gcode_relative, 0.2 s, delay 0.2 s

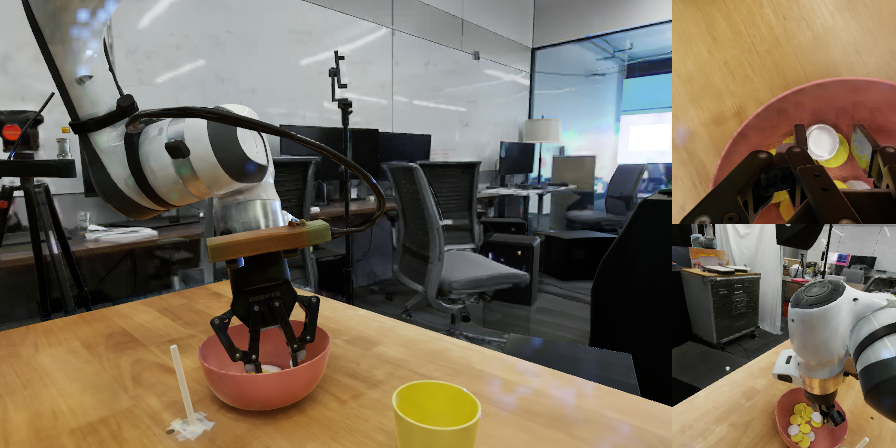R 525 68 36, -3 -34 -94, -92 37 -11, 40. Camera 270 -352 296, 63 76 -14, 77 -64 -2

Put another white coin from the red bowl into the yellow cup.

G91 G1 X-0.2 Y-2.5 Z-4.9
